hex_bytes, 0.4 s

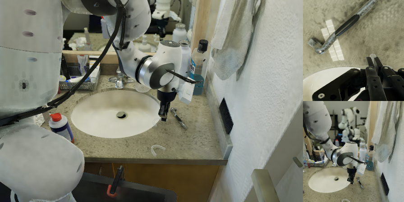R 64 677 699, -1 100 0, -28 0 -96, 7. Camera 714, 1 64 77, 100 -1 0

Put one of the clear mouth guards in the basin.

806803804800800800FFF
